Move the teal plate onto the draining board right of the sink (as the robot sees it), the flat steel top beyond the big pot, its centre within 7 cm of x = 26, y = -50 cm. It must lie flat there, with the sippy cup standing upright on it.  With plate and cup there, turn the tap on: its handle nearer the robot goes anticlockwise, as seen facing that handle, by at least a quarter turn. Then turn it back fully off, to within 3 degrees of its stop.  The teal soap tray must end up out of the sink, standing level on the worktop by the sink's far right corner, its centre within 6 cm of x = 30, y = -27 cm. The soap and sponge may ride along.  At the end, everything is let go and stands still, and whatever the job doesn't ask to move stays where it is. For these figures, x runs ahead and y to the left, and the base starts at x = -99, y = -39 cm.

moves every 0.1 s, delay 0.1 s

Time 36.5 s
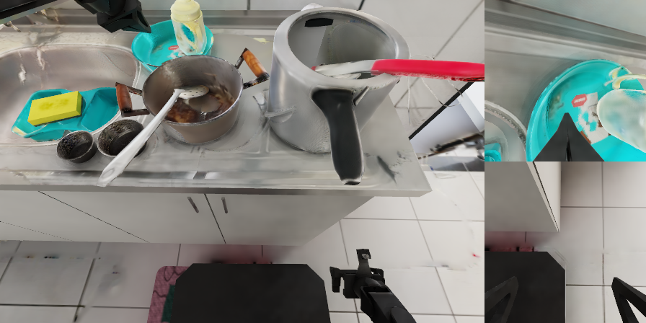C560 R584695263500587550600500499099e584597185 L445574386530583547594466499000e399515295

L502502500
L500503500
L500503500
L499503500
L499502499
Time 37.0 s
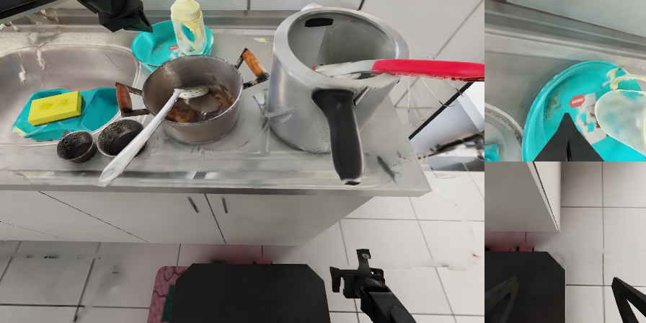C560 R584695263500587550600500499099e584597185 L445574387531583547594466498000e400515296

L499502499
hold
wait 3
L499497499500500500540
L498495499500500500540
L493490496500500500532
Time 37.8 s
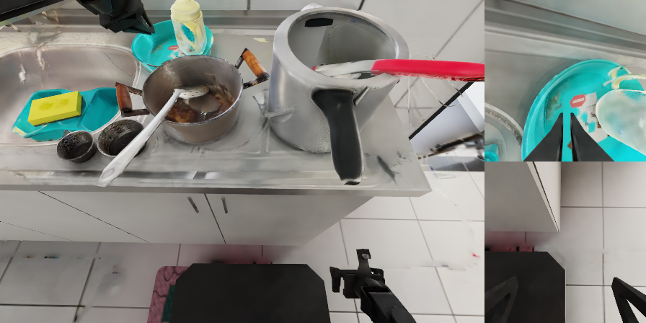C560 R584695263500587550600500499099e584597185 L445575386530583547594466498017e399516295

L489487494500500500512
L481484491
L479483490
L483482492
L488483494
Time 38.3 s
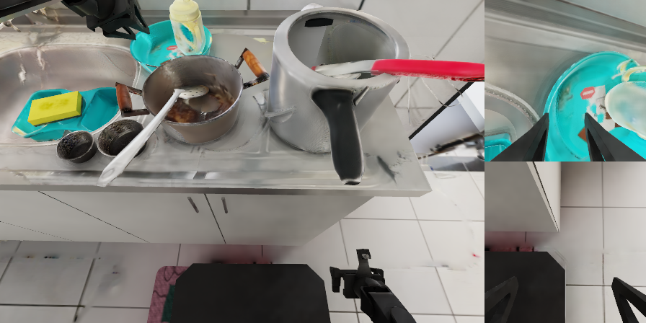C560 R584695263500587550600500499099e584597185 L439574383530584545594466500038e396515292

L491486495502502500500
L492487495
L492487496
L493487496
L493487496501501501500
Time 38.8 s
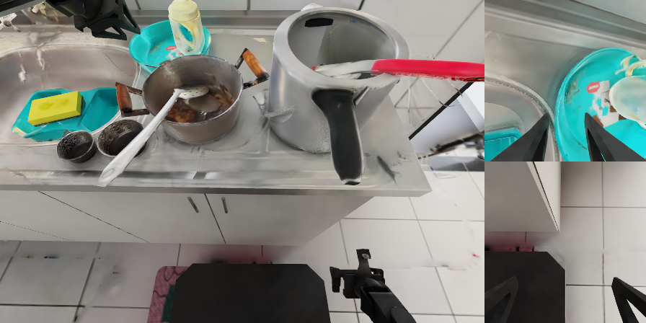C560 R584695263500587550600500499099e584597185 L435573381531584545594466500038e392515289

L493488496
L493488498
L495489498
L497489499
L498489499
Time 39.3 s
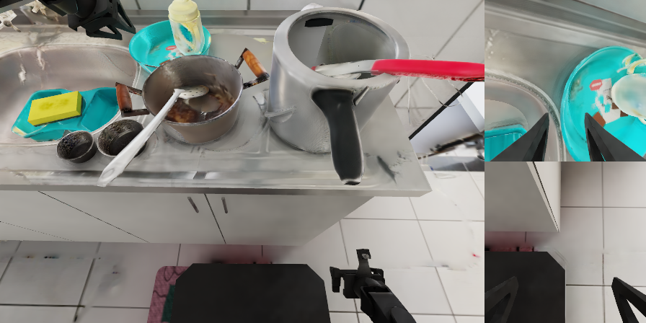C560 R584695263500587550600500499099e584597185 L433573380531584545594466500038e391514288

L499490499
L499490499
L498492499
L498496499
hold
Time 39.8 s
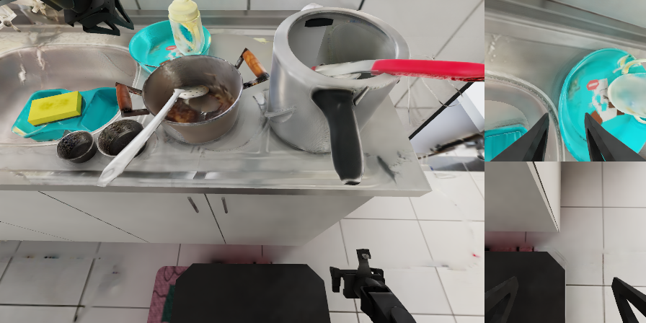C560 R584695263500587550600500499099e584597185 L433570380531583546594466499038e391513287

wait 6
L500503501
L501506502
L502515504
L503524505499500499500
L503530505
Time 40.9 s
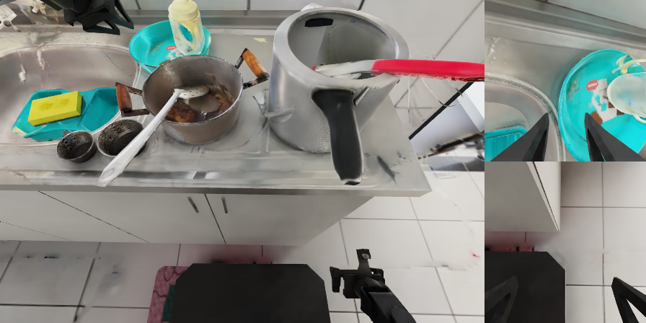C560 R584695263500587550600500499099e584597185 L433570380531583547594466497038e391513288

L504535504
L506529504
L506523504
L504519503
L504517501
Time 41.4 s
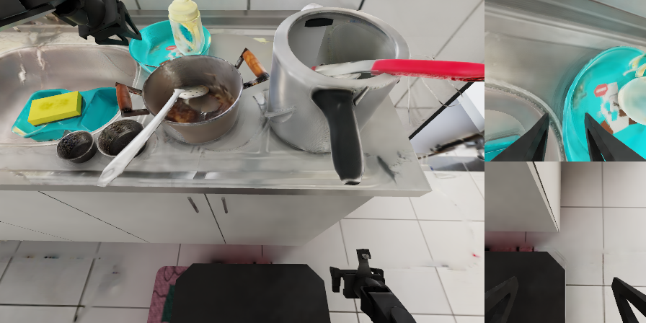C560 R584695263500587550600500499099e584597185 L434578382532583547594466497038e393517290

L503515501498500500474
L503513500498500500474
L502513500498500500484
L502512499
L502513499
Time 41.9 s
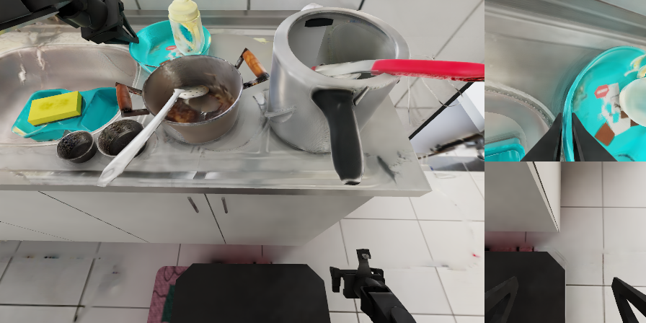C560 R584695263500587550600500499099e584597185 L435579383532582547594466496010e393517290

L502513500
L502509499
L502503500500500500489
L500500501500500500489
hold
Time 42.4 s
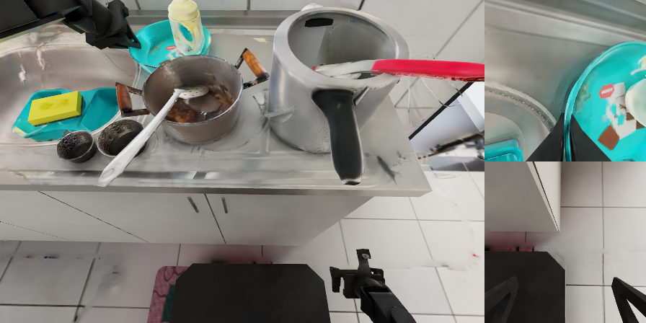C560 R584695263500587550600500499099e584597185 L435582383532583545594466497005e394519291

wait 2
L500498500
L500495500
L500490500
L500484501
L500483500
L500483501e496497496
L501484501
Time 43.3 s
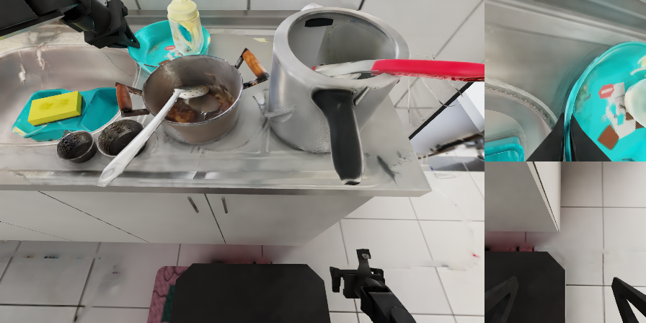C560 R584695263500587550600500499099e584597185 L434581382531584544594467498005e394518291

L504487501
L504490500
L505490500
L504490500
L504491500
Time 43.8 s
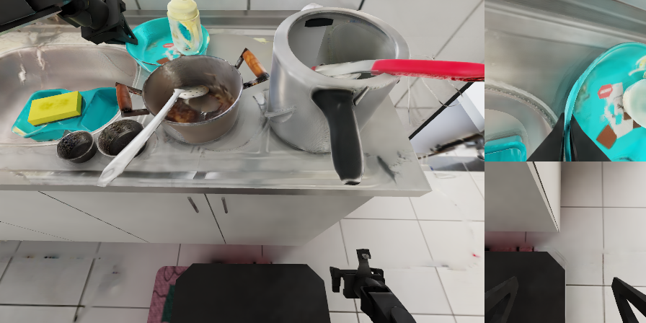C560 R584695263500587550600500499099e584597185 L434579383530584545594467498005e394518291

L501494500
L499496500
L497497500
L498497500
L499497500
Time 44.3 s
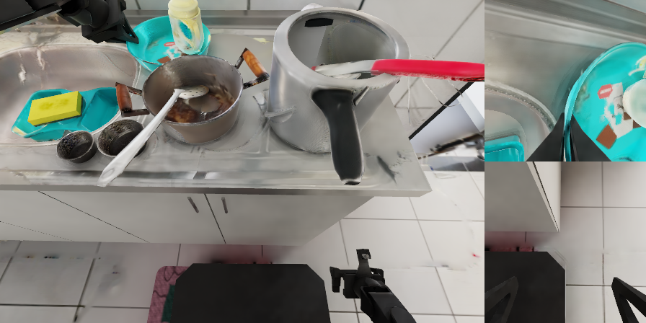C560 R584695263500587550600500499099e584597185 L435579383531584545594466497005e394518291

L501498500
L501498500
L500498501
L499498501
L499498501
L499498501
L499498501
L499498501
L499498501
L502498502
L505497503
L512496505501500499496
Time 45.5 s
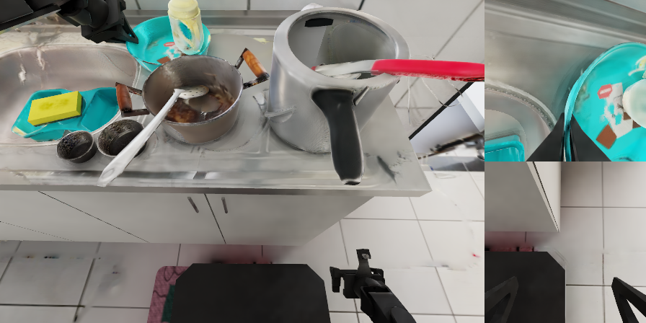C560 R584695263500587550600500499099e584597185 L435578382531584545594466497005e394518291

L518494507
L531494508500501498496
L540494509500501497496
L545493508501502497496
L545494507
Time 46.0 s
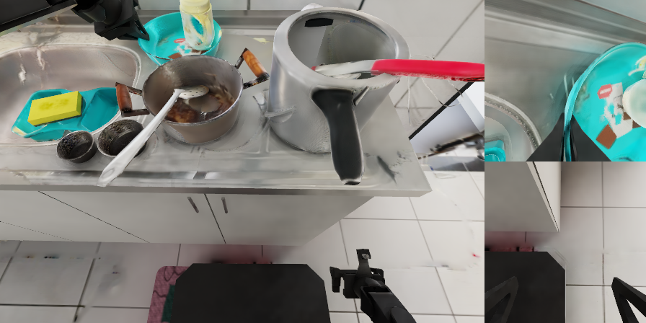C560 R584695263500587550600500499099e584597185 L443577385532583545594465499005e398519294

L533495504
L538495500e514506511
L541496498500501498496e515508511
L541501497500503498496
L546509491498505499496
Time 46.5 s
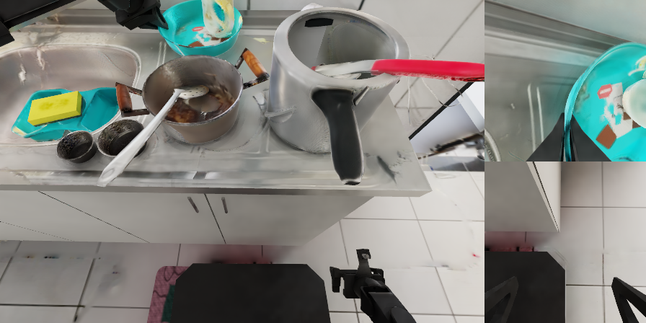C560 R584695263500587550600500499099e584597185 L456573388533582548593463500005e404519299

L544512488498503500496
L538511488498503500496
L541512485498504499496
L538512486498502499496
L533512486498503499496
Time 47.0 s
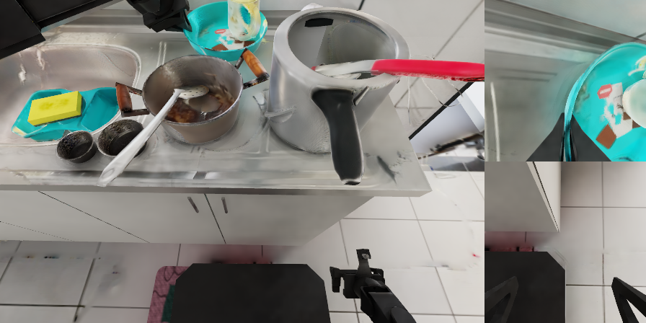C560 R584695263500587550600500499099e584597185 L470574385532582548593464499005e410521303

L531513486498504499496e510515505
L526513487498503499496e508516504
L524515488
L521513489498502499496
L518510491
